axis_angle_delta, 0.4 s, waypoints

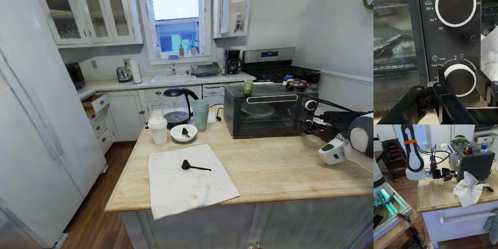R 447 -304 74, 75 -65 -13, -66 -75 -7, 43. Camera 316 473 417, 71 -53 -46, -63 -77 -7

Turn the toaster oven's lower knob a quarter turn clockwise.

position: 0.0 0.1 0.0; rotation: 0.76 -0.64 -0.13 46.4; gripper: 0.2
